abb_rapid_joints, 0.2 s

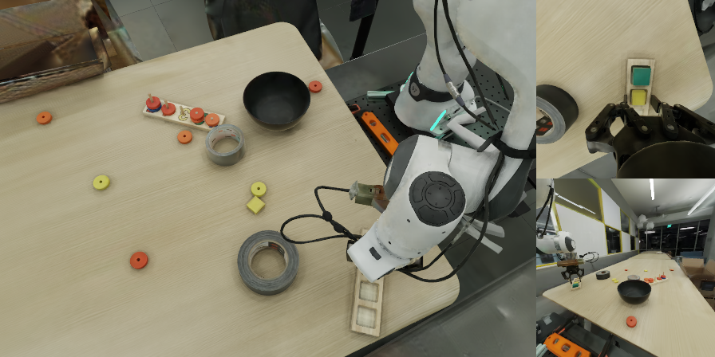R joints 34 12 9 -139 -4 151 -9, 356 343 27, -1 0 -100, -82 57 1, 52. Camera 627 436 795, -17 -43 -89, -93 38 0
MoveAbsJ [33.9,12.1,9.0,-138.9,-4.4,151.2,-9.1], vmax, fine, tool0;
g_MoveTo 52.1;

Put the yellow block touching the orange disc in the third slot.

MoveAbsJ [33.2,7.5,9.2,-139.0,-2.6,146.9,-9.8], vmax, fine, tool0;
g_MoveTo 52.2;
